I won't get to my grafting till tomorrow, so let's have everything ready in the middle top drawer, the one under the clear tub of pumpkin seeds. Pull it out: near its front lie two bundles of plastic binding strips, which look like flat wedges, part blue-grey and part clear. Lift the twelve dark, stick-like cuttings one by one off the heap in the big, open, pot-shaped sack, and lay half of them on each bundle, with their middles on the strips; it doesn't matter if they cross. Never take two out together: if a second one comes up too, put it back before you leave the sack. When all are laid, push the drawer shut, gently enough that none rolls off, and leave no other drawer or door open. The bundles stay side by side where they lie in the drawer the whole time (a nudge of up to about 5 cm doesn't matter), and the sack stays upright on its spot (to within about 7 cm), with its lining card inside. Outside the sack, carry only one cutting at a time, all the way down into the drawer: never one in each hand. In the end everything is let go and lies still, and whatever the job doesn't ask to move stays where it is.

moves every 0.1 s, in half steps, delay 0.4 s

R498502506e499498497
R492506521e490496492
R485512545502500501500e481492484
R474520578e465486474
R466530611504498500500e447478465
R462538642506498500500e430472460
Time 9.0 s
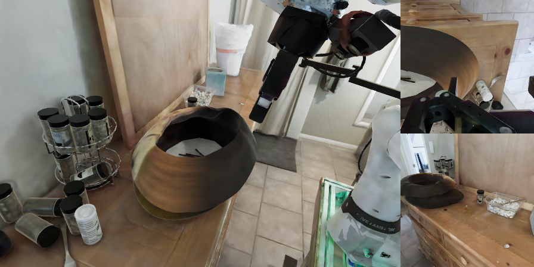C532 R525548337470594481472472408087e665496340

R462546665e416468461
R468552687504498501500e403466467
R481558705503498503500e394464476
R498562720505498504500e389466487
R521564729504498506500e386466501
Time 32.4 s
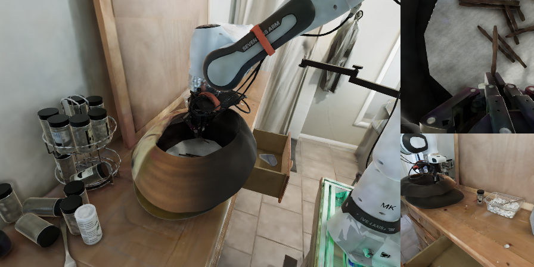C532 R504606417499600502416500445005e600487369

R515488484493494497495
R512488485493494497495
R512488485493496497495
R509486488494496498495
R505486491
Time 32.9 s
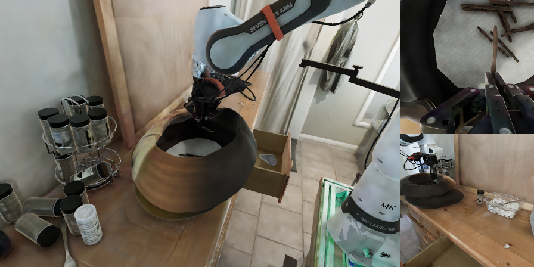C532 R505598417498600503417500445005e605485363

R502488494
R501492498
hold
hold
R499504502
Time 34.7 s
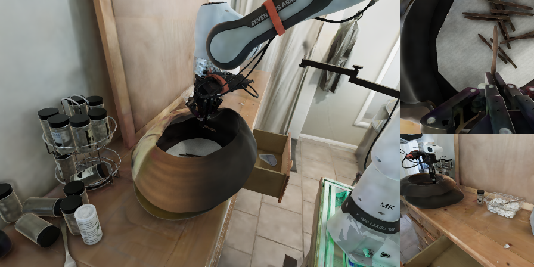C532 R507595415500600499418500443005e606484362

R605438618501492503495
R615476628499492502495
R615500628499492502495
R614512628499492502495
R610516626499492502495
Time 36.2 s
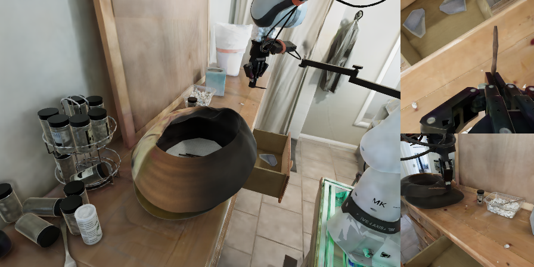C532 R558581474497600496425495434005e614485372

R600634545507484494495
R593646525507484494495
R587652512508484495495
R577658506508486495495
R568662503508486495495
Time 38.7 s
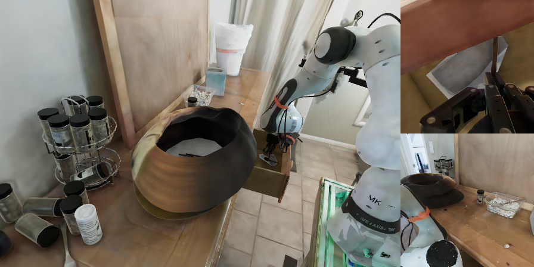C532 R600687491499600497436497423005e614529427

hold
hold
hold
hold
hold
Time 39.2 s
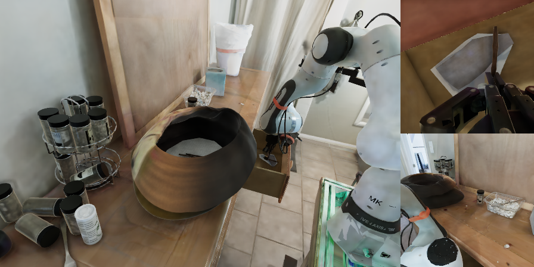C532 R600687492500600499438500422005e612529427

R499500497500502500514
R499500497500500500507
R499500497500500500506
hold
hold
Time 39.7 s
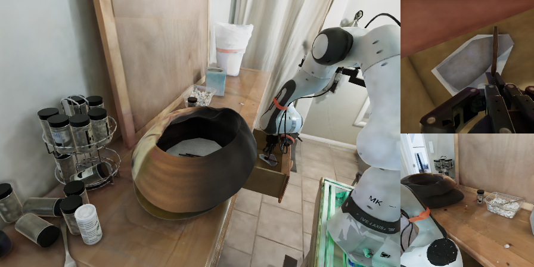C532 R600687492500600499437500422005e612529427

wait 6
R500474500
R500450500
R500402500
R500358496
R501322487
R502300479494500500500
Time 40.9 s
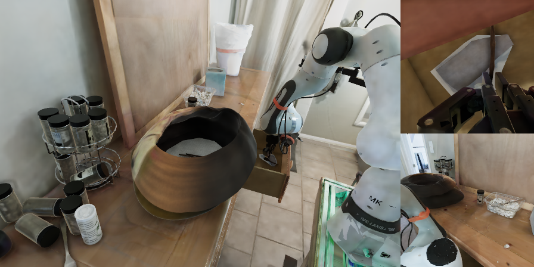C532 R600687492500600500437500422012e612528426

R500292472494500500500
R500292468493500502500
R488298465493500502500
R479304466493500502500
R458312469492498499500
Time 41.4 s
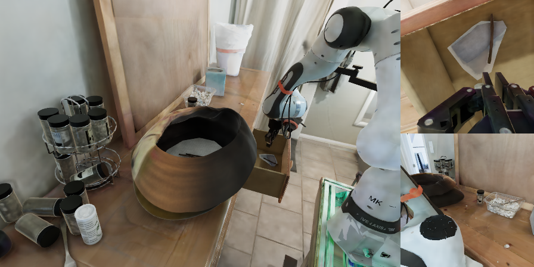C532 R600664496500600503437502422012e613514417

R442318473488494498500
R423328479488488493500
R413334488485484488500
R399346491486482486507
R390356492485480483507
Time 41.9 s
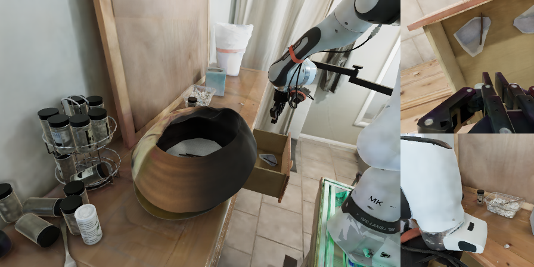C532 R597629495501600502438502422012e615496399

R383370476485480483507
R380380460484478481500
R382396433487480489500
R384410412491480495500
R394430386494482500500
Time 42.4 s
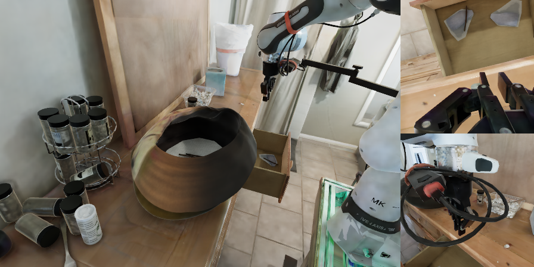C532 R578600493508600497447502415019e612491389

R406440365495482502500
R416454345495484502500
R423466329494484504500
R428474320494484504500
R431478319495484507500
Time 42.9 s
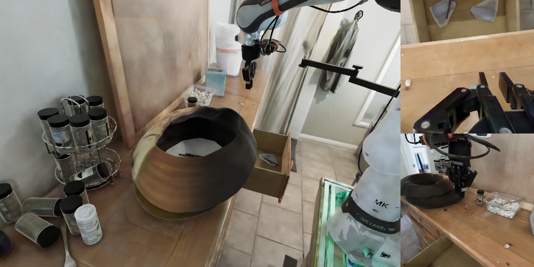C532 R554584481514599496458502409021e608490383

R432480321497486507500
R430482325499486508500
R429484329499486508500
R426486332498486510500
R427506339498484510500
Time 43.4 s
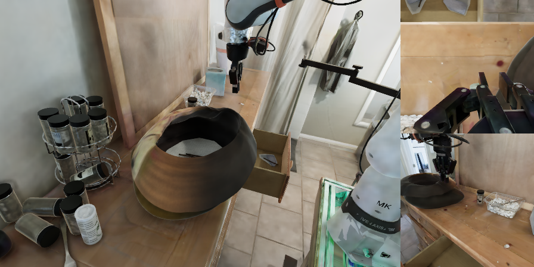C532 R536580453513599497469501405021e609485370

R429528346500484511500
R445570376499488508500
R460604403498494506500
R478612440
R488610465495500502500
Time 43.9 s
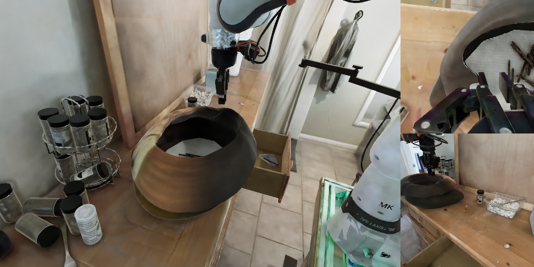C532 R520579422510600499479501402021e611483358

R491584484495500502500
R490562492
R491532496
R493512497
R493500497
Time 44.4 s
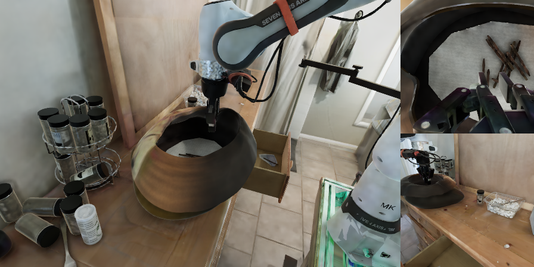C532 R514596407507600500483501402021e609483356

R494496498
R494496498
R494496498
R494496498
R496496499
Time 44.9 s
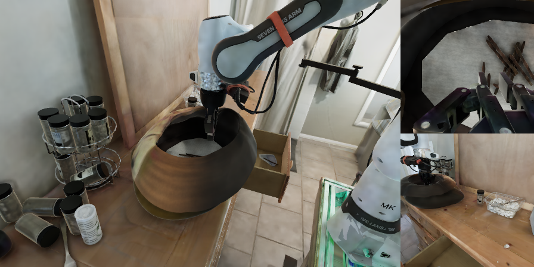C532 R514603407507600499482500402021e607484359

R497496501
R499496504
R500498504
hold
hold
hold
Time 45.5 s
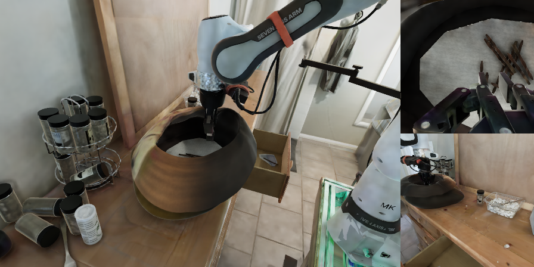C532 R513602406507600499483500401021e607484359

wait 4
R501532498
R501564498
R500586500
R499598502
R497590501
R497576501
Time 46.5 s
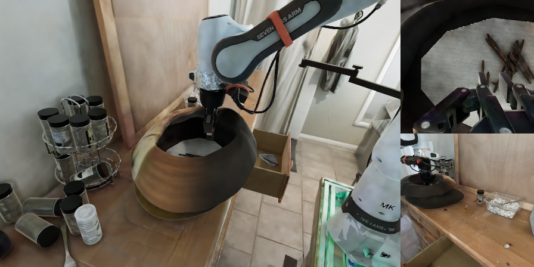C532 R513603407507600499483500401021e606484360

R497558501
R497544501
R499534502
R501530503
R501528503
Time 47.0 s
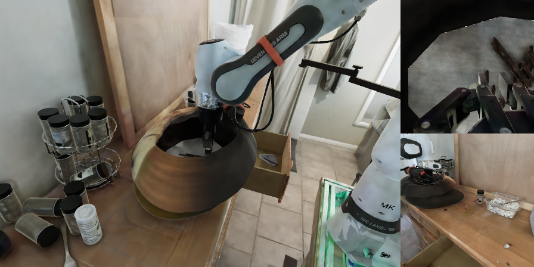C532 R513618406508600497484499401021e601486368

R504528501
R504522501
R503516503
R503514503
R503514503
